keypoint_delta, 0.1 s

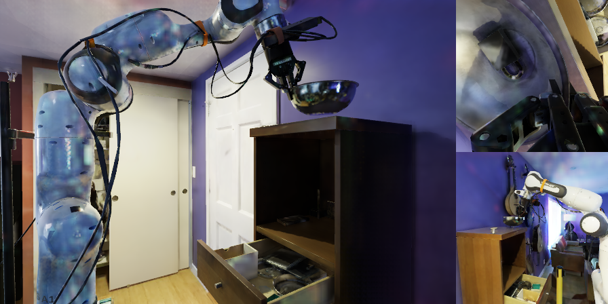R 193 -170 675, 36 91 20, -93 37 2, 9. Camera 513, 0 0 100, 100 -1 0

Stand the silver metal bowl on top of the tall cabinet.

R520510510496501496512496496
